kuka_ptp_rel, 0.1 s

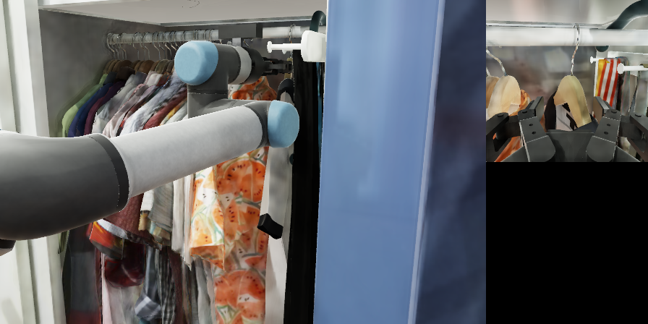R joints -195 -63 57 -173 -85 0, 846 -62 839, 98 -17 -3, -17 -99 0, 61. Camera -130 -414 838, 89 40 -21, 40 -91 0

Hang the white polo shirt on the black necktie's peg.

PTP_REL {A1 0.02, A2 0.89, A3 -1.38, A4 0.47, A5 -0.02, A6 0.00}
GRIP(57.0)
